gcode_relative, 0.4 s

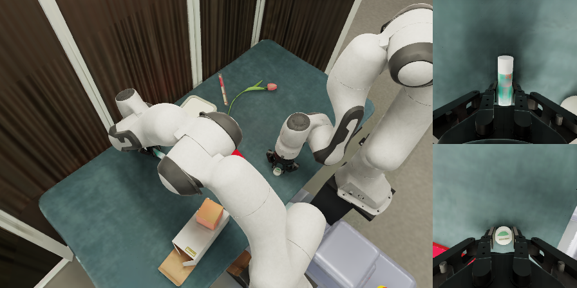R 235 -71 26, 2 -1 -100, -96 -28 -1, 28. L 644 253 26, -16 -5 -98, 26 -97 1, 23. Camera 1 499 1107, 39 -36 -85, -68 -74 0

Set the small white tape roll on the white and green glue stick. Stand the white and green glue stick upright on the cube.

T1 G91 G1 X-0.2 Y-0.5 Z-0.1 A0.2 B0.1 C0.0 S0.3
T2 G91 G1 X-9.1 Y1.1 Z30.6 A0.5 B-1.9 C-3.3 S0.0
